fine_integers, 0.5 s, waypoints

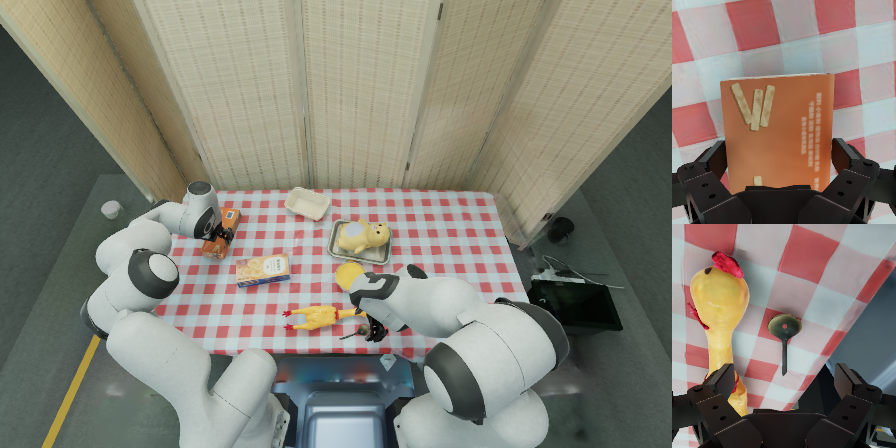R 270 -63 71, -16 39 -91, -93 -37 0, 85. L 597 511 48, 1 14 -99, 14 98 14, 85. Camera -83 10 1198, 56 2 -83, 4 -100 0
26997,-6282,7067,-23600,15997,5249,8483,59662,51067,4822,2167,31230,2168,8487

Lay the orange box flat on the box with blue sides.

26991,-6286,7064,-23606,16004,5249,8500,60719,51637,3087,2398,31335,-106,8500
